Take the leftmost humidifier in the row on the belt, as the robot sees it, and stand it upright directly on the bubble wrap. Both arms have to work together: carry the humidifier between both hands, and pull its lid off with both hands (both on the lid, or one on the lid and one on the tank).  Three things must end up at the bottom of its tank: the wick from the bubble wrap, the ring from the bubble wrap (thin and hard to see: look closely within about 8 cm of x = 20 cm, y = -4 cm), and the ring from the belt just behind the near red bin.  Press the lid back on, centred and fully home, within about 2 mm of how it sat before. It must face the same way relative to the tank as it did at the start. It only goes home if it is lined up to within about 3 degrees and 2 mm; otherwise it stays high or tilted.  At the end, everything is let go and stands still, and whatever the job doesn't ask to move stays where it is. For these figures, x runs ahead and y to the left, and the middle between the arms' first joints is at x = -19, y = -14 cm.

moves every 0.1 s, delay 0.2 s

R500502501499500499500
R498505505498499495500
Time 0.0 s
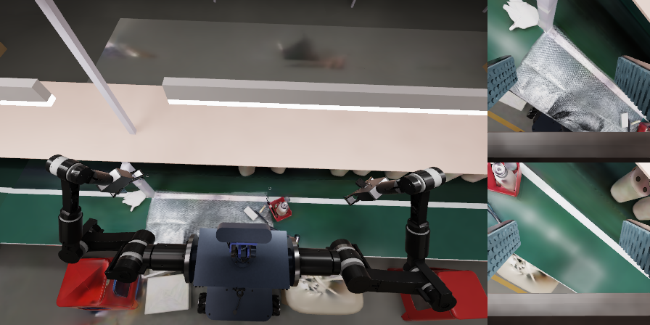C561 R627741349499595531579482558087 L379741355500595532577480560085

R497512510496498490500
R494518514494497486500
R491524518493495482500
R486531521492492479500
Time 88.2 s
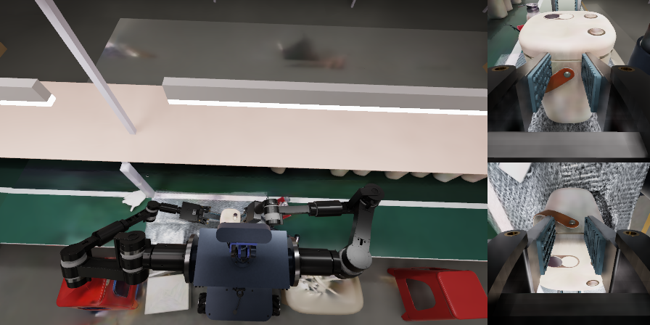C561 R503814335468595505491502400028 L470817338593536492491502400029

R498502500 L501501500
R499502499 L501501499
R500501499 L500501499
R501500500 L499500499
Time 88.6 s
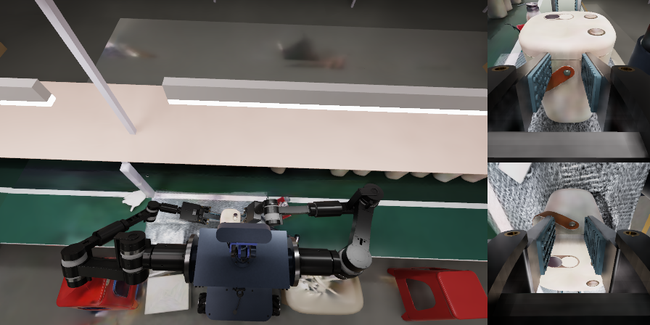C561 R503815335468595505491502400028 L470817338593536492491502400029

R502499500 L497499500
R503499499 L496499500
R504496499 L495497500
R505494500 L495495501
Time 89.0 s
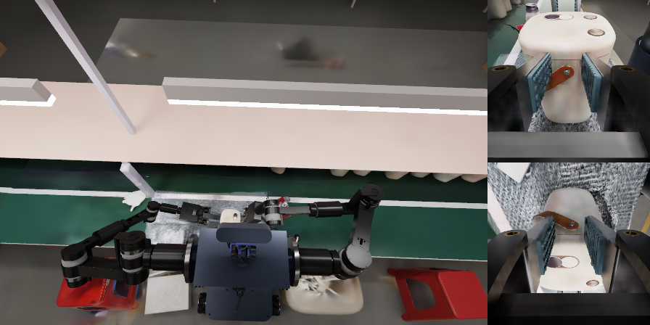C561 R503815335467594505491502400028 L470817338593535492490501400029

R507490508 L491488501
R508486514 L487482501
R512479523 L479478502
R516473531 L473475502
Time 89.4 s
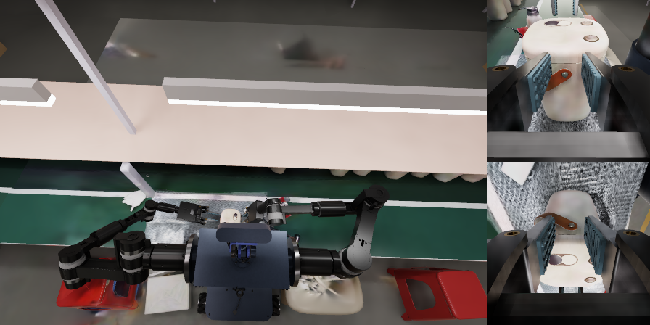C561 R506811337467594504492502400028 L466812338593535491490501400029

R510482521 L482486502
R503494507 L495496501
hold
hold
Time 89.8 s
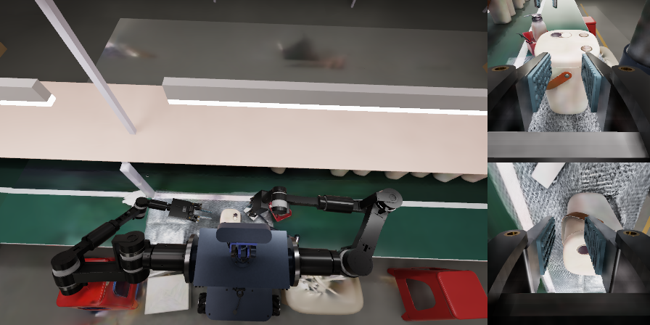C561 R510804345467594505491502400028 L459806339593535492490502400029

hold
hold
hold
hold
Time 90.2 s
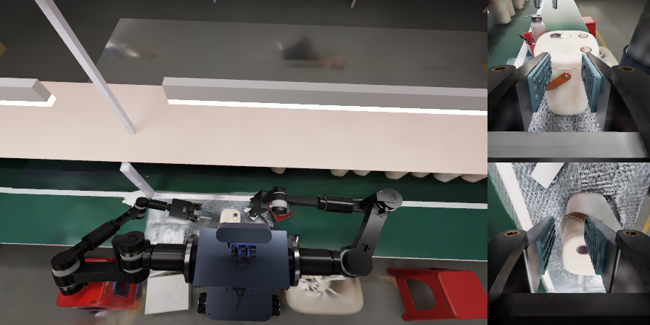C561 R510804345467594505491502400028 L460806339593535491490501400029

hold
hold
hold
hold
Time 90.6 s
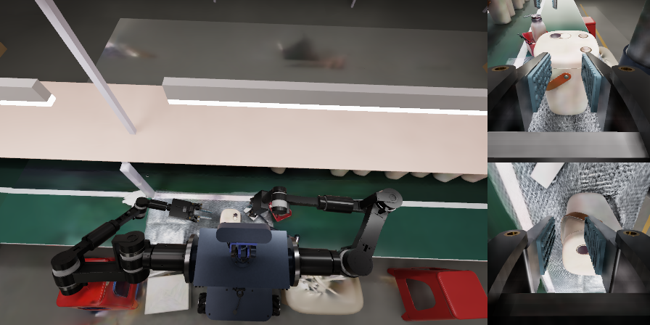C561 R510804345467594505491502400028 L460806339593535491490501400029

hold
hold
hold
hold
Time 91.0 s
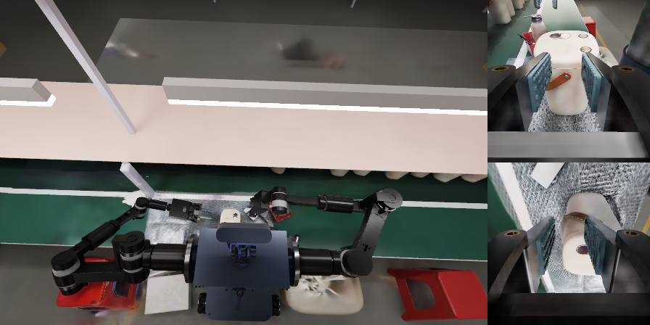C561 R510804345467594505491502400028 L460806339593535491490501400029

done
